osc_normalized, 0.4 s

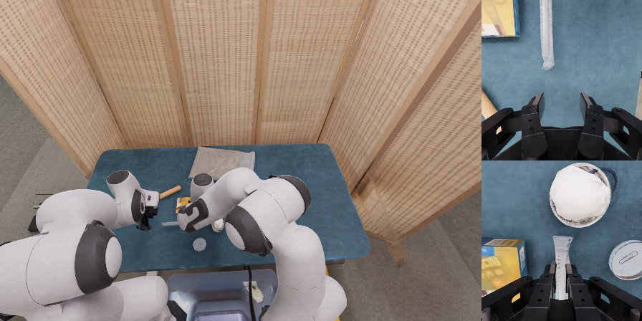R 394 121 38, -2 14 -99, -99 -10 1, 10. L 342 324 116, 1 -4 -100, -99 -11 0, 44. Camera -113 -68 1098, 64 1 -77, 4 -100 2

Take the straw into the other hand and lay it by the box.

[0.001, 0.000, -0.060, 0.000, 0.000, 0.000, 1.00, -0.037, 0.213, -0.018, 0.024, 0.006, -0.011, -0.03]
